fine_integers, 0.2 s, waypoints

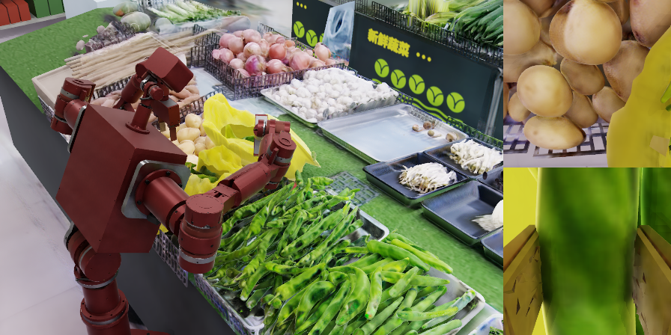R 587 167 182, 47 61 -63, -42 -48 -77, 28. L 339 406 186, 2 -1 -100, -2 -100 1, 74. Camera -503 -1267 1295, 49 67 -56, 81 -59 0
58660,16692,18151,-21450,7720,-3276,2846,33897,40579,18575,31277,-276,314,7400

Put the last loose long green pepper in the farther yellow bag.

58502,17094,16879,-21340,7597,-3399,4440,33903,40579,18584,31280,-285,317,7400
